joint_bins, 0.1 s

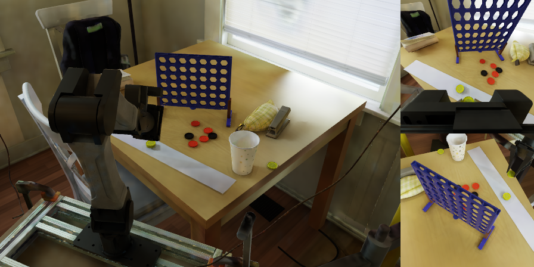R joints 16 82 31 17 5 4, 352 89 87, 82 15 -55, 17 -98 0, 27. Camera -405 -364 726, 75 30 -59, 37 -93 0

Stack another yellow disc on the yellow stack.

128 133 126 135 125 126 43
